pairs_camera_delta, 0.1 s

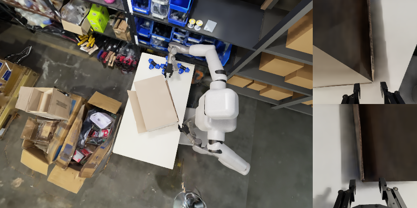R 110 -266 1509, -13 83 55, -91 11 -40, 39. L 224 193 1419, -38 -50 78, 92 -23 31, 34. Camera 1588, 0 -23 -97

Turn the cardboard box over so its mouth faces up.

R: position x=-2 y=-1 z=-2 rotation rx=+0.5 ry=-0.1 rz=-0.8 grip=-1 | L: position x=+1 y=-4 z=+2 rotation rx=-0.5 ry=-0.4 rz=+0.1 grip=-1
